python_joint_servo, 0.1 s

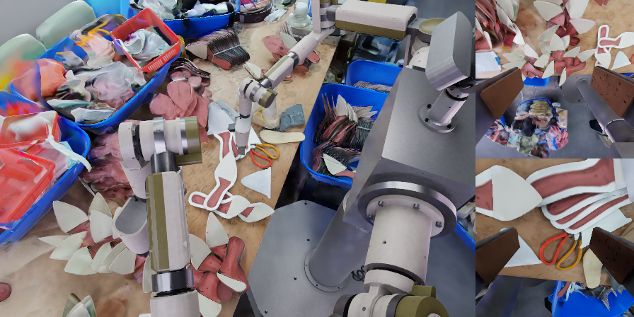R joints -15 71 -92 -108 -88 -121, 467 -160 103, 4 -6 -100, 25 -97 7, 84. L joints -32 39 -104 -115 109 -57, 416 369 446, 3 1 -100, 0 -100 -1, 84. Camera 175 547 1073, 24 -53 -81, -91 -41 0
right.servo_j([-0.266, 1.240, -1.611, -1.884, -1.539, -2.108])
right.gripper.move(0.084)
left.servo_j([-0.564, 0.685, -1.809, -2.002, 1.894, -0.991])
left.gripper.move(0.084)

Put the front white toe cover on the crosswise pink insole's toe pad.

right.servo_j([-0.416, 1.382, -1.546, -2.017, -1.490, -2.085])
